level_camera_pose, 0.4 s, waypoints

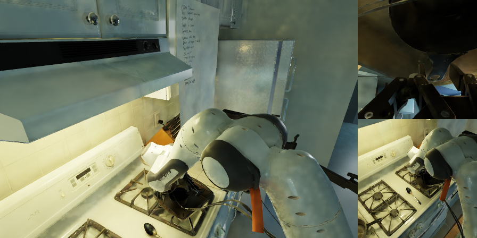R 87 687 737, 65 75 11, -17 1 99, 40. Camera 763, 0 39 92, 100 0 0
R522672434565575511483501599040

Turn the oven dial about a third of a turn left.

R513657434551585512480498598040
